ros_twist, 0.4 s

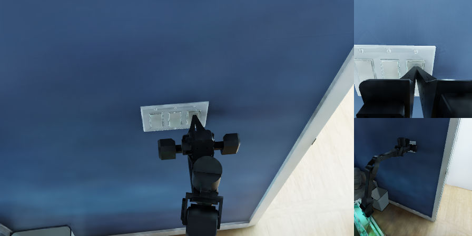R 599 -98 415, 100 -1 0, -1 -100 -1, 0. Camera 157 -8 1160, 52 -5 -85, -11 -99 0

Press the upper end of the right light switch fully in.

twist: {linear: {x: 0.007, y: 0.001, z: 0.001}, angular: {x: 0.00, y: 0.00, z: 0.00}}
gripper: {position: 0.000}
